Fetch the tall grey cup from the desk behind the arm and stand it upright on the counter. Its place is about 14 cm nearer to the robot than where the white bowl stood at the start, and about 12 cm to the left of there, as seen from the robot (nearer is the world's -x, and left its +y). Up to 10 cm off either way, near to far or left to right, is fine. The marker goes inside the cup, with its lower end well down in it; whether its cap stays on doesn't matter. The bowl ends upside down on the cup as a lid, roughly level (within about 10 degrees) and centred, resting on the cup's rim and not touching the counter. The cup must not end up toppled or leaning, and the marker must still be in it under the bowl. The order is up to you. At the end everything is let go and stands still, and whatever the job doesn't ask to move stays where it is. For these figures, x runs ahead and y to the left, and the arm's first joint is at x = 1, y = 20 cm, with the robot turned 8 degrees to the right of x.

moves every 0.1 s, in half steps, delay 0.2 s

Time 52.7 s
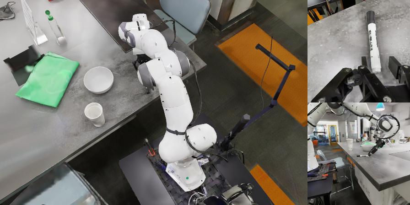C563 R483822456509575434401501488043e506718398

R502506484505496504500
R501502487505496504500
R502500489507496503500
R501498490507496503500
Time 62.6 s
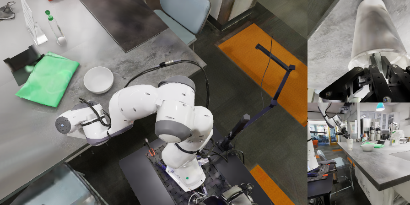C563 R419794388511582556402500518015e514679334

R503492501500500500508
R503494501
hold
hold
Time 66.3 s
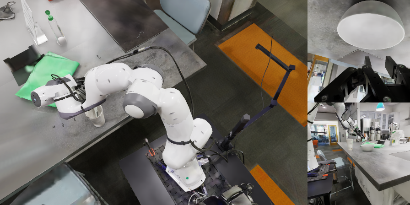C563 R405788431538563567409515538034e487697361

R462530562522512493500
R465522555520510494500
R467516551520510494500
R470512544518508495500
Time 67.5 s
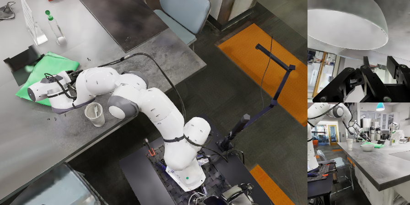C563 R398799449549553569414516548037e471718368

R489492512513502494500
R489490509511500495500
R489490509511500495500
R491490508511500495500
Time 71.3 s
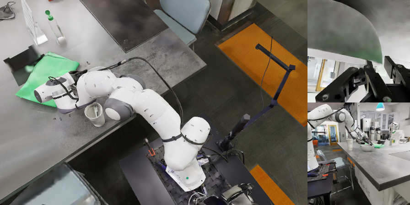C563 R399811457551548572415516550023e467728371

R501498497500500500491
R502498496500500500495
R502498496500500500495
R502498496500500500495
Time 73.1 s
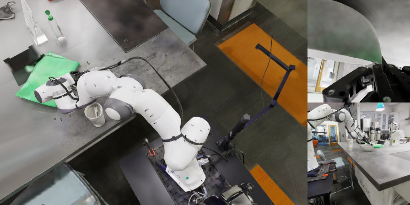C563 R399811457551548572415515550005e467727371

R511386491478494467495
R518396483470496455495
R517410479466496453495
R515420476465496451495
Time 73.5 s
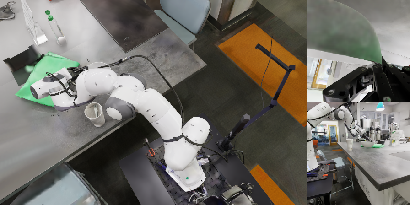C563 R399798457552547572414524546005e469723369

R515424473463494452495
R518426469462494451495
R521424467462496451495
R524426460462494451495
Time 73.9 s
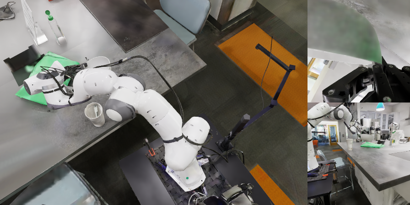C563 R401787454559544568421549537005e468722367

R526426456463494452495
R528430452463494452495
R532430450463492452495
R535434448462492451495
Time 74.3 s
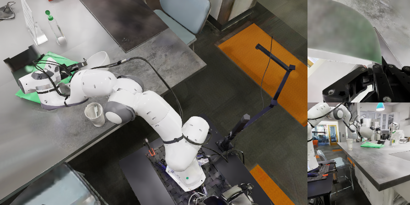C563 R404778449565540565433570524005e467721364

R537436444464492450495
R542438441466490448495
R544442439467488450495
R547444437468488449495
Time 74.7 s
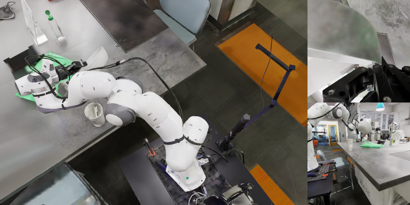C563 R407771444569535563448585510005e467719362

R549444436468486449495
R550446435470486448495
R550448435473484448495
R551450437474484447495
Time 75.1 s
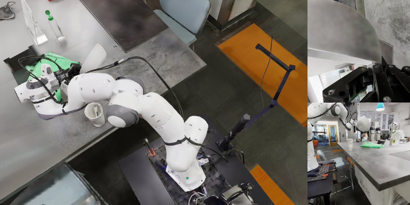C563 R412765434572528564471595491005e470712358

R551452437476484446495
R551456437478484445495
R550458438480482446495
R548460439480480446495
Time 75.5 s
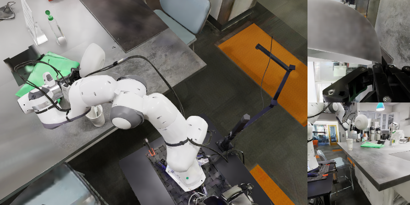C563 R417762425572519567496597477005e474705354

R545460441483480446495
R543462442487480444495
R540464444489478445495
R538468446491478443495
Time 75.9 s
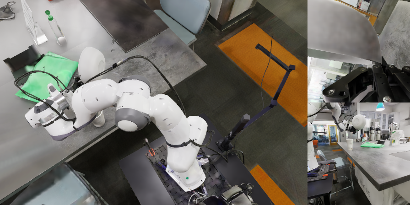C563 R424761415568510572522592467005e479699350

R535472448492478445495
R533474449494478444495
R530476448497478445495
R527478451499480445495
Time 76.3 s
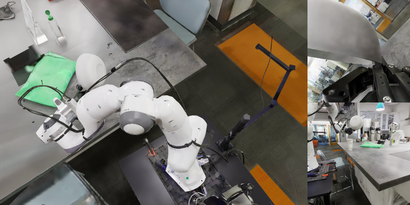C563 R429762406560498580548580465005e482695345

R524480453501480444495
R519484456504480445495
R516488456504480445495
R513492458507482445495
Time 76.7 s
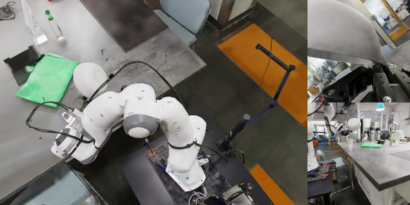C563 R435764399549487586572563469005e485693342

R509492460509484446495
R504496463510484447495
R500500464512484446495
R495506467513486448495
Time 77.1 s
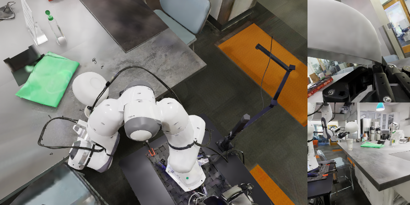C563 R439768393535475590589540477005e484692339

R490510471514488449495
R485510474516490456495
R483510478517492460495
R479506480517494464495
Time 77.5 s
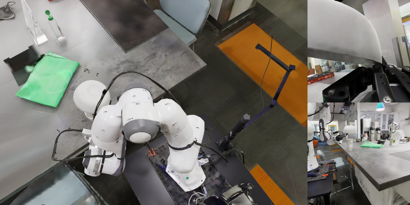C563 R442772390521466592597519485005e483693338

R479504483516496470495
R477500484514496474495
R477498487515496476495
R477496487514496478495
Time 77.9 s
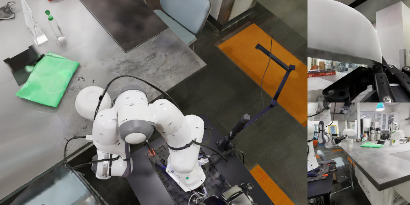C563 R443776388508459591600499491005e479697338

R479498487514496478495
R478494488513498484495
R478488488513500491495
R476484490512500497495
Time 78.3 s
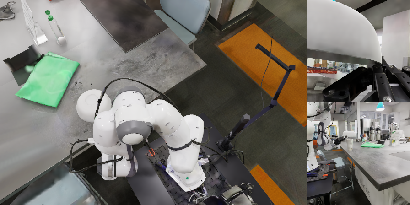C563 R443779387500457590599487494005e476699338

R476482492512502499495
R476480492510502501495
R476480492510502501495
R478486493508502502495
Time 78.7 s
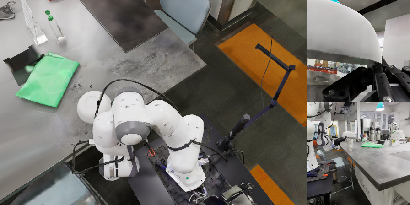C563 R443780387498456590599484494005e475700338

R484494494
R491500497
R496502501
hold
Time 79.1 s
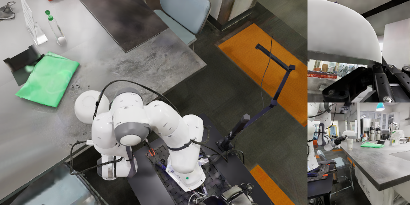C563 R441777386499452588599484493005e474701337

hold
hold
hold
hold
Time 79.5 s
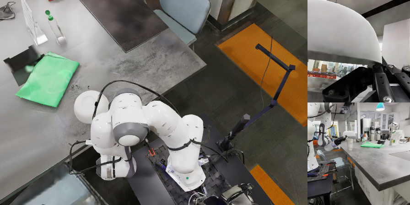C563 R440778386499452588598484492005e473702338

R503528501
R504558502501500504495
R505578504500500507495
R505590504501500509495
R507588503501500509495
R506576501501502509495
R506558498503502508495
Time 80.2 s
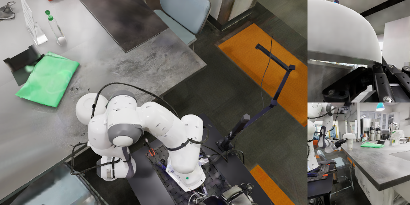C563 R440787387499452588599485493005e468708339

R505546497502502506495
R505538497502502506495
R506532498502502506495
R506528498502502506495
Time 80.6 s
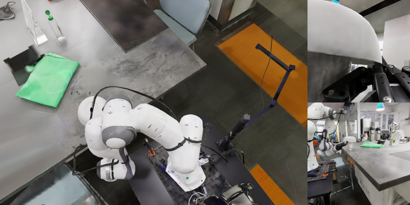C563 R440795387499452588599486493005e462717340

R507524500502502506495
R508522497500502507495
R508522497
R509522496
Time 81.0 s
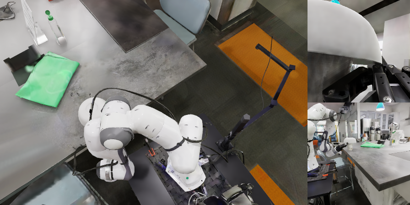C563 R439799387500452588599486493005e460720340

R511518498
R512512497
R512508497
R512508497
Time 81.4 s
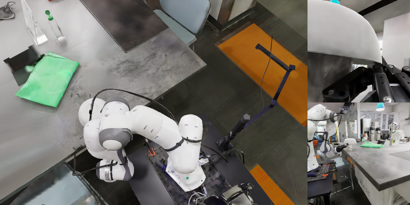C563 R439801388500452588599487493005e459722340

R512508497499500503514
R512508497499500503513
R512508497499502503513
R513512498
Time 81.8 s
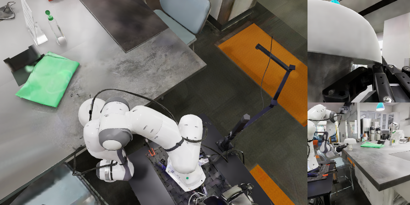C563 R439801387500452588599487493006e459723340

R509512499
R504510499
R501508502
R501506502
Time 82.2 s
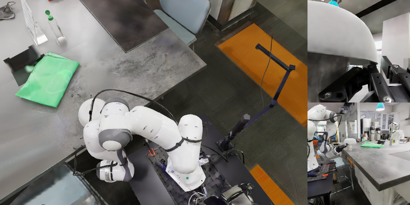C563 R440801387501451587599489493019e459723340

R499504503
R499504503
hold
R499504503
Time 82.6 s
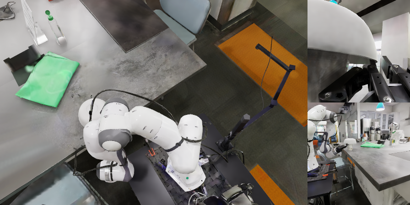C563 R440802387501451587599489492019e458724340

R501504502
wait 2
R500510493
R500522486
R497530478
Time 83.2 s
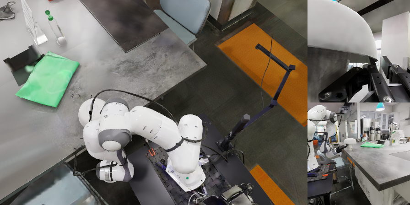C563 R440802387501452588599489492019e458724340

R497536471
R494530456501498502508
R493520447503498501508
R494510444503498501507
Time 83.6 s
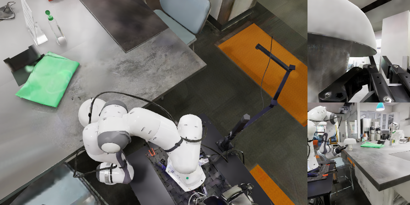C563 R440806385501453588599488492019e457727338

R493500447503500501510
R495494453503500501510
R498490461506500501510
R498490468
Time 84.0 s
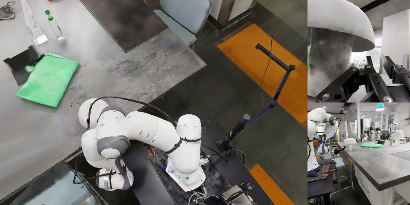C563 R440809379501454589599488493027e455730334

R499490469
R500490471
R499490469
R498490472
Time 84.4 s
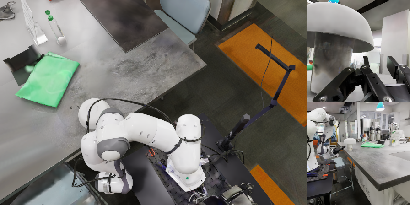C563 R439809374501454589599488493037e455730332

R499490477
R501488483
R500488486
R499488488
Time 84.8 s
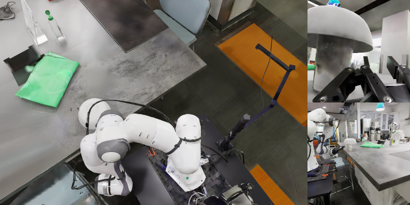C563 R439810372501454589599488493037e455731331

R499488488
R499488488
R502492492
R502496496
hold
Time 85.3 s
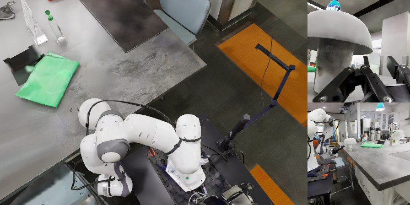C563 R439808370501452588599488493037e455731331

hold
R501500504
hold
hold
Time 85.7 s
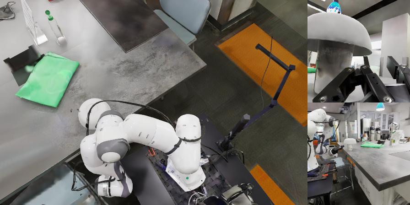C563 R439808370501451587599488493037e455732331

hold
hold
hold
hold
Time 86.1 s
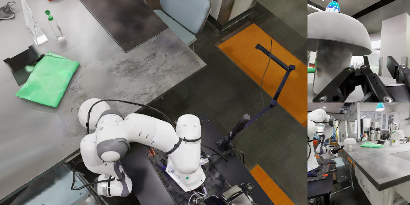C563 R439808370501451587599489492037e455732331

hold
hold
hold
hold
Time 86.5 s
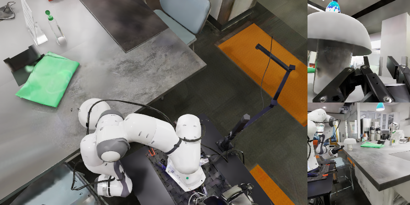C563 R439808370501451587599489492037e455732331

hold
hold
hold
hold
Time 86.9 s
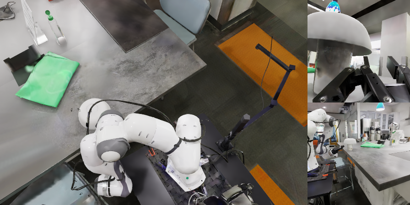C563 R439808370501451587599489492037e455732331

hold
hold
hold
hold
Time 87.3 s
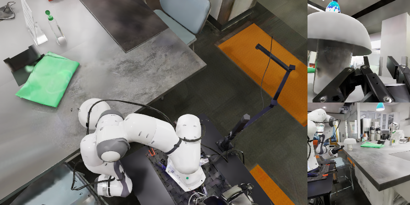C563 R439808370501451587599489492037e455732331

done
